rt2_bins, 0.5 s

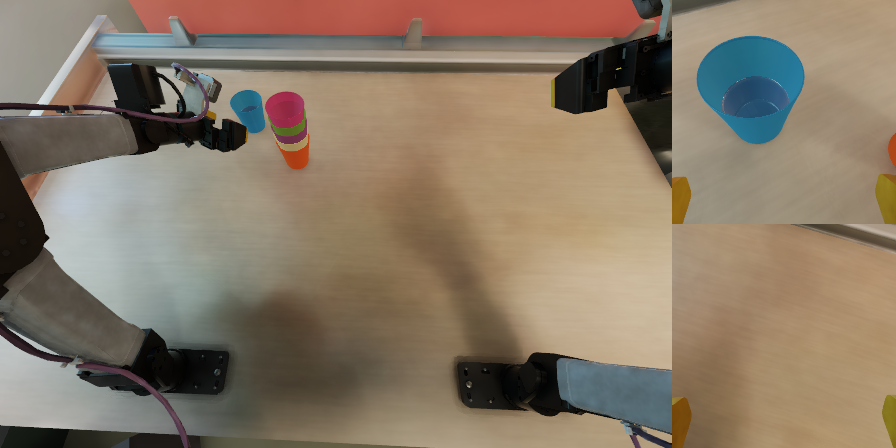R 396 -328 302, 65 17 -74, 31 -95 6, 93. L 508 279 97, 69 -43 -58, -48 -87 7, 93. Camera 55 5 559, 41 3 -91, 4 -100 -1

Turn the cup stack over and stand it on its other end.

0 167 146 135 117 94 165 0 110 108 110 107 102 88 0
